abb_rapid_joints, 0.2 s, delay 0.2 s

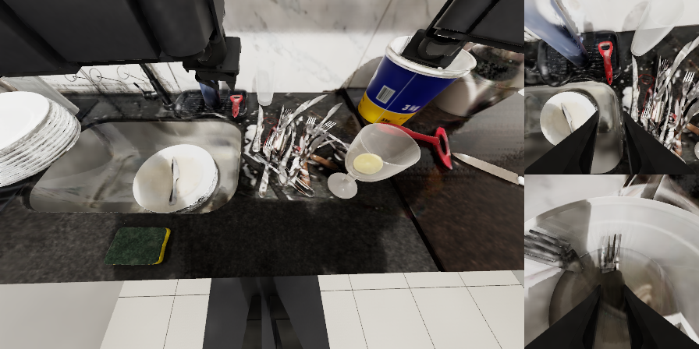R joints -96 48 99 -82 -107 -73 43, 685 -422 136, 43 -36 -83, -64 -77 0, 31. L joints 94 -29 -90 114 91 79 -68, 581 108 155, 43 -4 -90, -9 -100 0, 36. Torso joints 80. Base. Camera 215 25 357, 50 -2 -87, -1 -100 1
T_ROB_R: MoveAbsJ [-96.0,48.1,98.7,-82.4,-106.8,-73.1,43.0], vmax, fine, tool0;
T_ROB_R: g_MoveTo 31.3;
T_ROB_L: MoveAbsJ [94.2,-29.5,-90.0,114.1,90.6,79.4,-68.1], vmax, fine, tool0;
T_ROB_L: g_MoveTo 35.7;
Set_torso [80.0];
Set_base [0.0,0.0,0.0];

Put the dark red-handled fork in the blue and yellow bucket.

T_ROB_R: MoveAbsJ [-108.2,47.9,105.7,-84.1,-106.8,-74.7,56.8], vmax, fine, tool0;
T_ROB_R: g_MoveTo 32.6;
T_ROB_L: g_MoveTo 35.8;
